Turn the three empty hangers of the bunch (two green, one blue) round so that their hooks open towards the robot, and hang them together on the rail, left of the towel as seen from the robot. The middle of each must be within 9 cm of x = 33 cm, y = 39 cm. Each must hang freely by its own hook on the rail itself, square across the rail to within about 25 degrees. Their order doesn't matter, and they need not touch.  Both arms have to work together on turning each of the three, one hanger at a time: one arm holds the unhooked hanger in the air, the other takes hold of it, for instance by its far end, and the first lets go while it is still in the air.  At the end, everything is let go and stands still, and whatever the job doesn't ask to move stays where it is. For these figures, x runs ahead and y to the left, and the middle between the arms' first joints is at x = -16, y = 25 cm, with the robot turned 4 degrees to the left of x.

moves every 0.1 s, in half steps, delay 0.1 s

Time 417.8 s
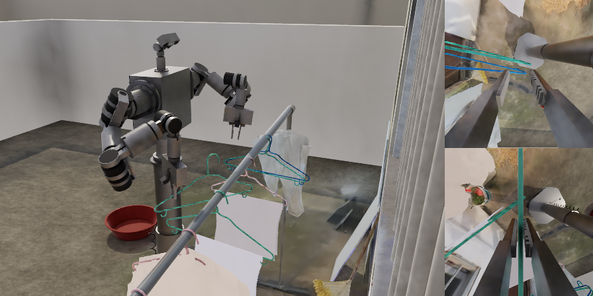C520 R451678598498600504446496584007e400630574 L516666741485599494402486515026e531622801

R490474474504466488493 L467492504502532512500
R511476507507464489493 L470494505502528510500
R530480534508464488493 L472494504502524510500
R550492567507466491493 L480496503501518508500e501488497
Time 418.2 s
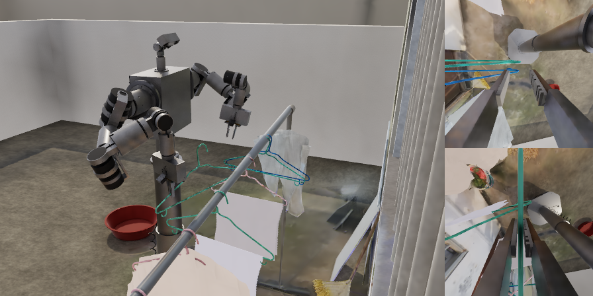C520 R452674599505599509425498566007e397628574 L509665742476597499409478535026e530621799

R563502588505470496493 L485498501500512506500e504488500
R562510598504474499493 L494498502501506502500
R557516602504478499493
R548518606502482499493e592532547
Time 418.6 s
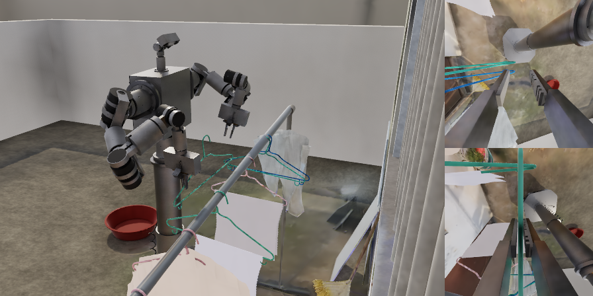C520 R465676619505599513414498551007e414632579 L508664742474597501411476540026e530619799

R542520608502484499493e589532556
R535520611502484499493
R529516611499488498493
R524512611497488499493
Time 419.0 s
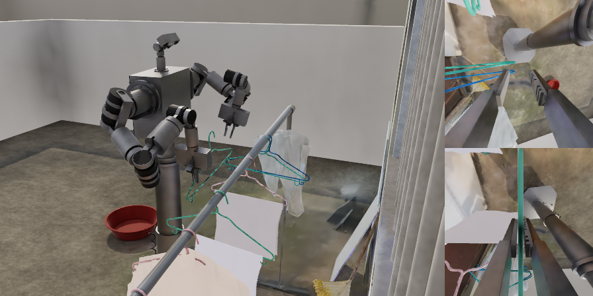C520 R472680642504599514409498542007e432636591 L508664742474597501411476540026e530619799

R520510610497488499493
R517502596496490500493e566512580
R511498581496492501493e556508577
R508496561496494501493
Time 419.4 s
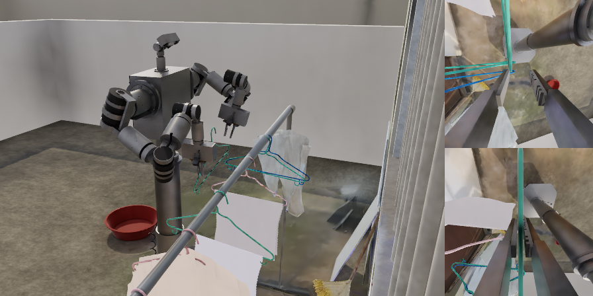C520 R476680662503599512407499536007e445638604 L508664742474597501411476540026e530619799

R505496543
R504496522
R500500506
R500500500
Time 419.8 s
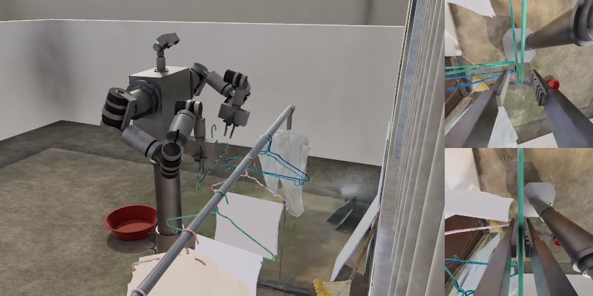C520 R477680668503599511406499534007e450637611 L508664742474597501411476540026e530620799

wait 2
L490526502
L481550505501498502500
L481552507
L485544506503498501500
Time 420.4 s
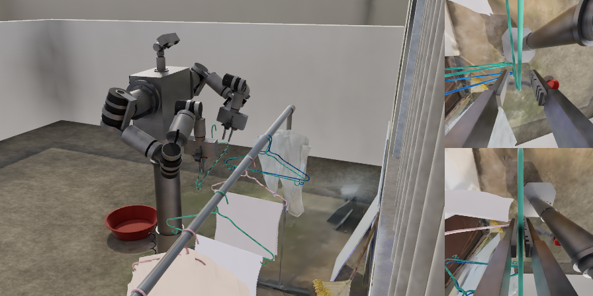C520 R477680668503599511406499534007e450637611 L505672743473596501411475539026e529624800

L493524503503498501474
L498508501501500502474
L500502500500500500493
L500500500500500500494
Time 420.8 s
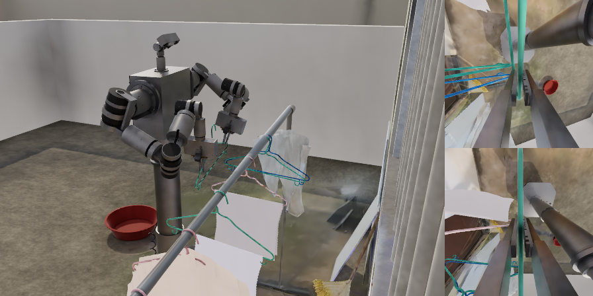C520 R476680668503599511406499534007e450637611 L504675743473596502411474539007e529627800

L500500500500500500494
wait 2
R500500500500500500519
R500500500500500500519
R500500500500498500508
hold
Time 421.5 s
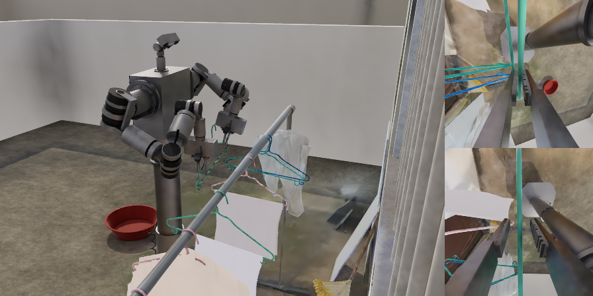C520 R476680668503599511406499534026e449637610 L504675743473596502411474538007e529627800

hold
hold
R493484475507500497500
R484466451515500494500
R488488428516500496500 L509490518496494501494
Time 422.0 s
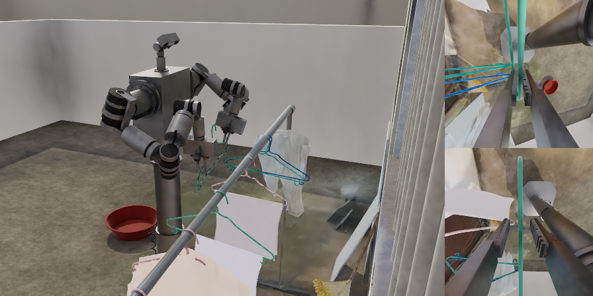C520 R475676663505599516406500534026e445638605 L504675743473596502411474538007e530627803

R496514414512500498500 L518480536494490502494
R490508438496502501500 L527472556494484502494
R483492466485504506500 L533466571494478500494
R485478489485500506500 L540460583494470500494
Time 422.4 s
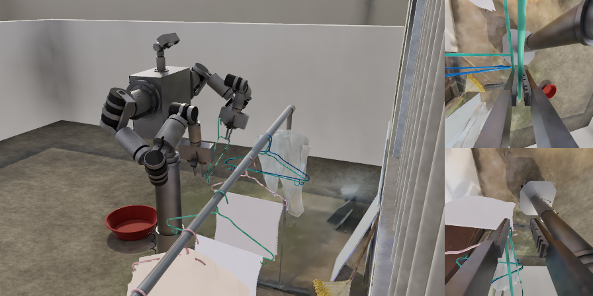C520 R473677650504599515406499535026e438638596 L509669754472596494407475528007e534628814

R488474496488498502500 L542456589496464500494
R494484500494498500500 L529478555502460499494
L517500522508460499494e512480538
L492526484509462501494e502496499
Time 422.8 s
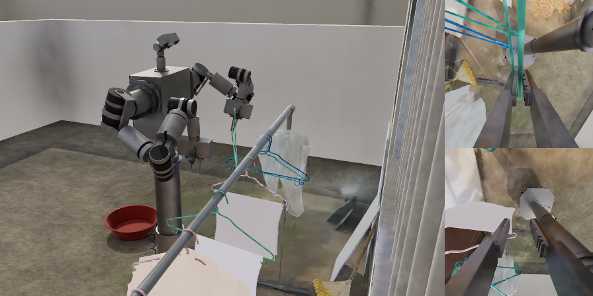C520 R471674649503599510406499534026e441635597 L515664766475596487403475499007e537628827

L473544457510460503494
L453556436508462505494
L444560429507462508494
L439566427509464514494e448574430
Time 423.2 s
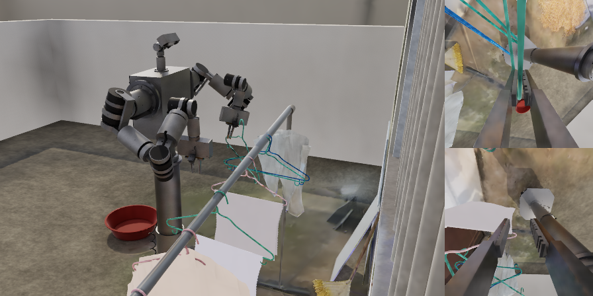C520 R471674649503599510406499534026e441635597 L507675754476596486409473468007e533634820

L436572426509468518494e434584431
L436574426508468522494
L444572425507468525494
L465556428503472525494e442548460
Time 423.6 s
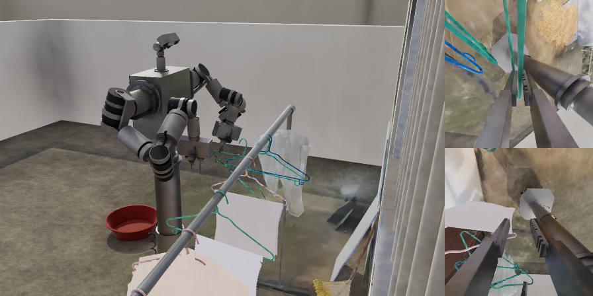C520 R471674649503599510406499534026e441635597 L495691738464592485425462445007e522647808

L480540430501472521494e447538462
L498524439502474516494
L518512446500476513494
L534500453500476506494
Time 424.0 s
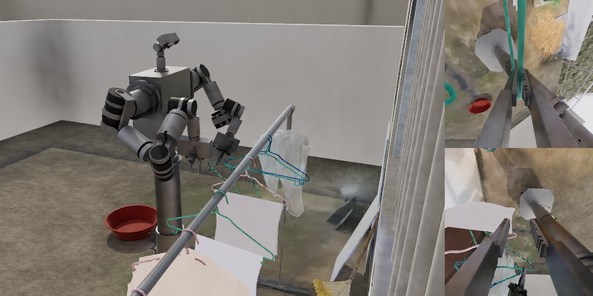C520 R471674649503599510406499534026e441635597 L494698725456587479443455431007e516651801

L544494458501478504494
L548486463501480502494
L550478468502480499494
L551474477502484495494
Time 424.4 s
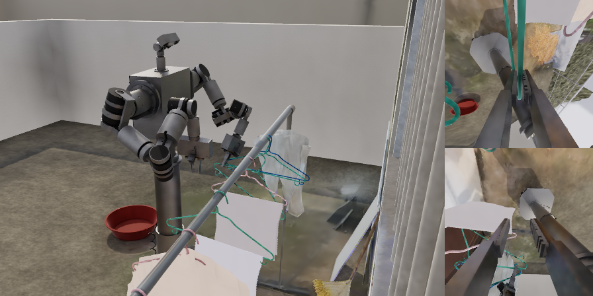C520 R471674649503599510406499534026e441635597 L504695718459587473455455423007e517645798

L549472484502486493494e526460497
L547472495500486489494e531466508
L549472505501488487494
L539472513501492487494
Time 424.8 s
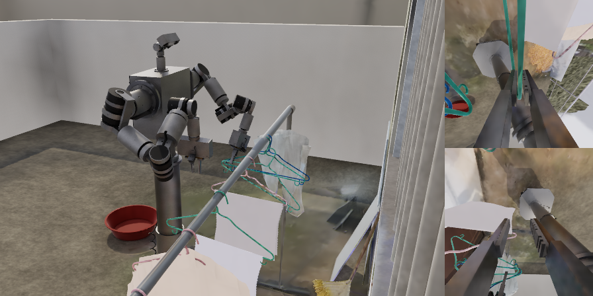C520 R471674649503599510406499534026e441635597 L515689716468590470461458418007e521640798

L530470517501494485494
L517478522502494482494
L505482526502494482494
L491492533503496484494
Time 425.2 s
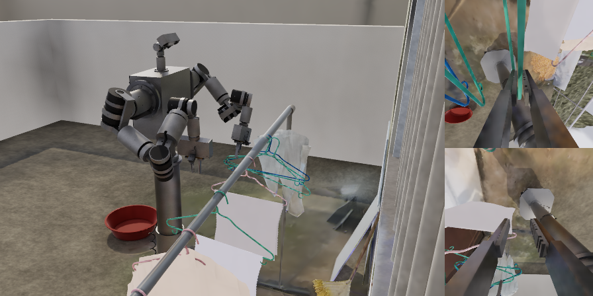C520 R471674649503599510406499534026e441635597 L519683720481593469460464416007e524639802

L482502537503498484494
L479514536501498487494
L479522536502498489494e475548514
L481532529505496490494e466554506
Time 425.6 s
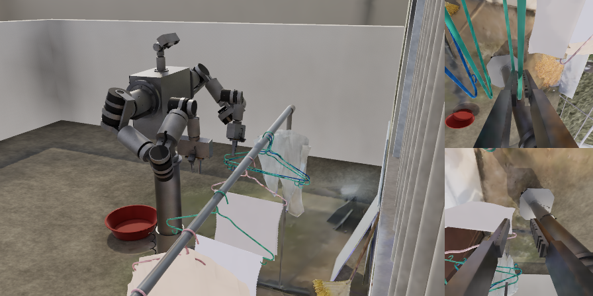C520 R471674649503599510406499534026e441635597 L515686728492595471458470414007e523645806

L482538520504496492494
L487540511504496492494
L491542505504496492494e465538498
L492538501e460540496
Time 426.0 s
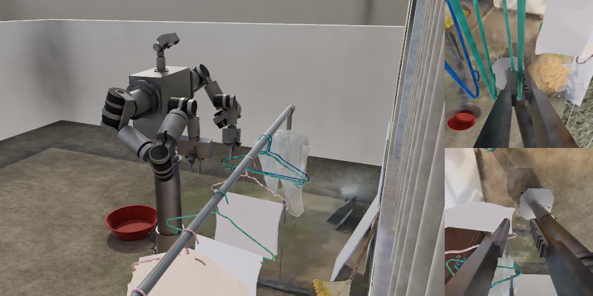C520 R471674649503599510406499534026e441635597 L512694731499596473459475412007e517653807

L489532498
L495516498
L500504500
hold
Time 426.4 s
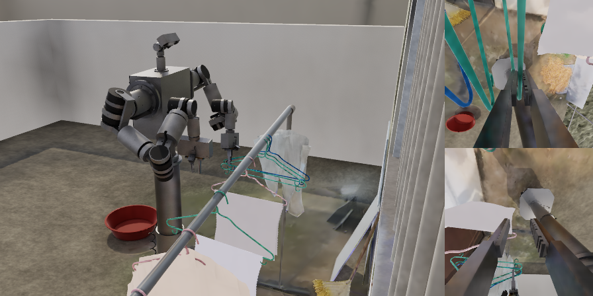C520 R471674649503599510406499534026e441635597 L511698730499596473460475412007e513657807

hold
L500500500500500500520
L499500498500500500520
L500500500500500500508
hold
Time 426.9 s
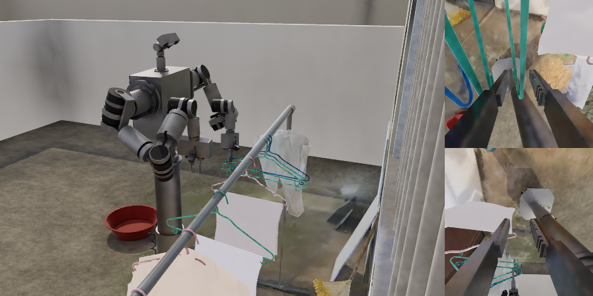C520 R471674649503599510406499534026e441635597 L511698730499596474460475412026e513657807

hold
hold
L500478504
L499454509
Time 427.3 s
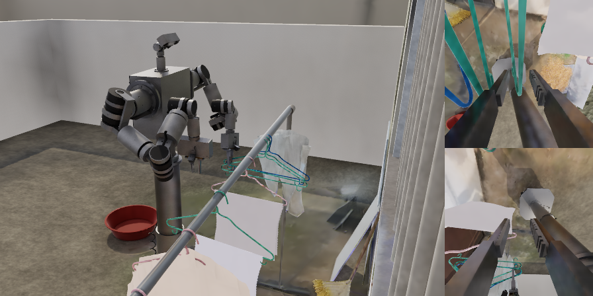C520 R471674649503599510406499534026e441635597 L511697731499596474460475412026e514656806

L501444521
L502442533
L501448538
L502454540
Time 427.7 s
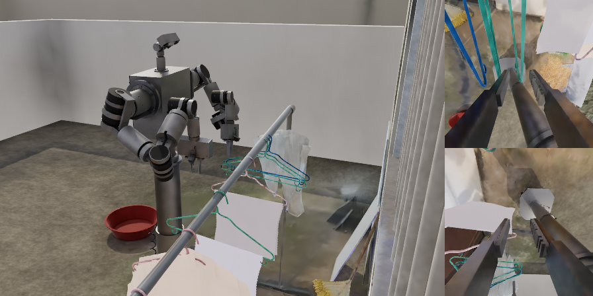C520 R471674649503599510406499534026e441635597 L511684737499596473460475412026e517653807

L501466532e532474518
L500476523e538470522
L502488512
L501498504
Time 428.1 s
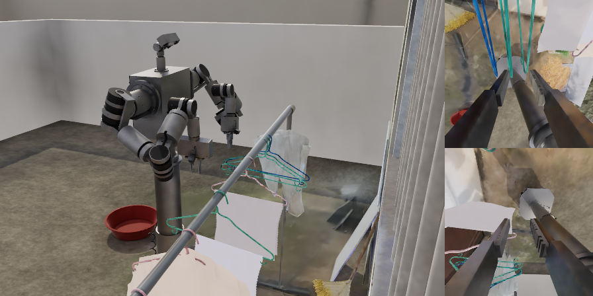C520 R471674649503599510406499534026e441635597 L511679742499596473460475412026e521649809

hold
hold
hold
hold
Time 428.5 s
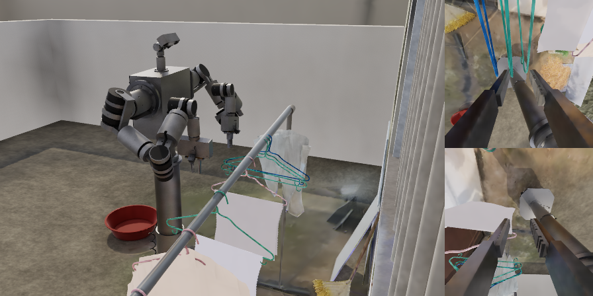C520 R471674649503599510406499534026e441635597 L511679742499596473460475412026e522649809

hold
hold
hold
hold
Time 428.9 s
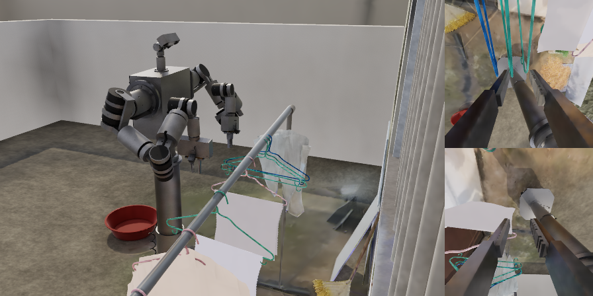C520 R471674649503599510406499534026e441635597 L511679742499596473460475412026e522649809

hold
hold
hold
hold
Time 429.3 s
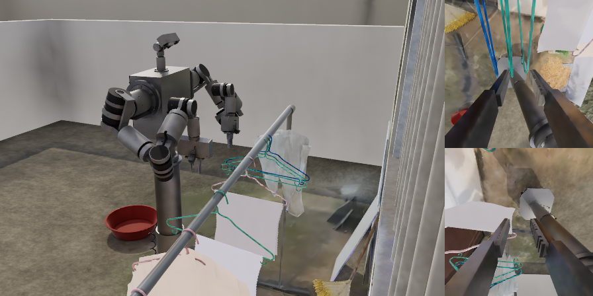C520 R471674649503599510406499534026e441635597 L511679742499596473460475412026e522649809

done
